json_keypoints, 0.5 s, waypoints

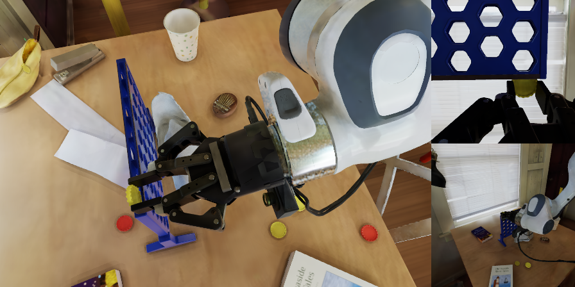R 717 -49 260, 86 -47 -20, 49 87 1, 30. Camera 714 81 587, -30 -32 -90, -73 68 -1
{"arm": {"points": [614.5, 7.8, 284.8, 705.1, -71.1, 260.3, 729.5, -27.2, 260.6]}}

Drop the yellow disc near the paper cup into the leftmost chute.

{"arm": {"points": [614.4, 7.8, 286.7, 711.3, -59.9, 262.5, 723.3, -38.1, 262.7]}}
